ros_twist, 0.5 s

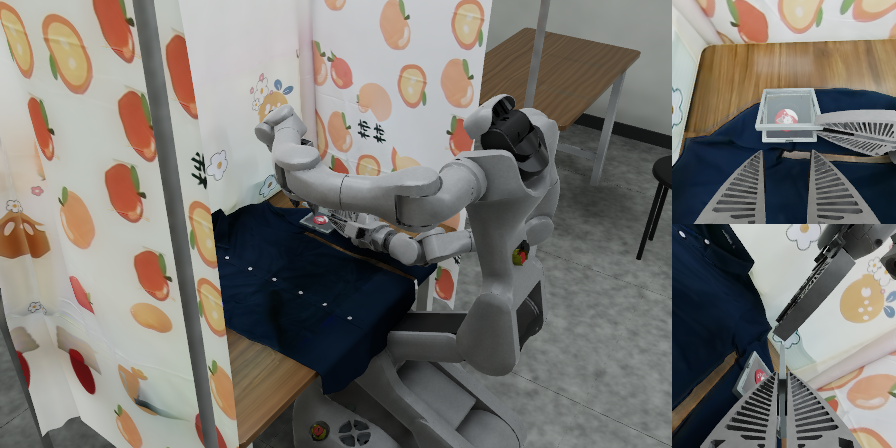R 521 -135 66, 97 -19 -12, 0 -51 86, 9. L 578 -81 102, 1 -36 -93, -100 -2 0, 59. Camera -527 1276 1236, 49 -67 -56, -81 -59 0

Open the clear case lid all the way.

right_twist: {linear: {x: 0.000, y: -0.027, z: 0.032}, angular: {x: 0.41, y: 0.01, z: -0.01}}
right_gripper: {position: 0.005}
left_twist: {linear: {x: 0.000, y: 0.000, z: 0.000}, angular: {x: 0.00, y: 0.00, z: 0.00}}
left_gripper: {position: 0.058}
